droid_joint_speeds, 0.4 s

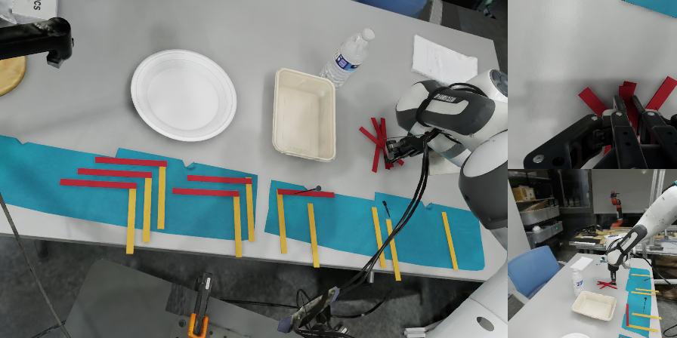R joints -26 61 7 -83 -10 143 -44, 657 -237 19, 0 0 -100, -49 87 1, 11. Camera 53 246 865, 45 -17 -88, 27 -91 31

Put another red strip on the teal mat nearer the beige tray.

[0.05, -0.35, -0.05, -0.39, 0.07, 0.06, 0.49, 1.00]
